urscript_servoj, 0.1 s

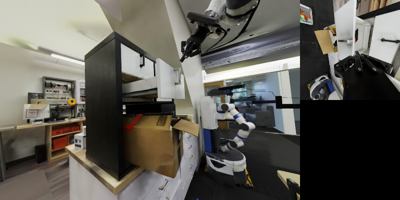R joints 3 -35 -4 -122 -2 131 90, 521 -12 612, 68 0 -73, 73 -1 68, 0. Camera 380 524 370, 57 -82 5, -82 -57 -5
servoj([0.0581, -0.6079, -0.0669, -2.1301, -0.0324, 2.2838, 1.5790])
rq_move(254)

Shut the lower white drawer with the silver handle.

servoj([0.0459, -0.7209, -0.0664, -2.3046, -0.0499, 2.3798, 1.5728])
rq_move(255)
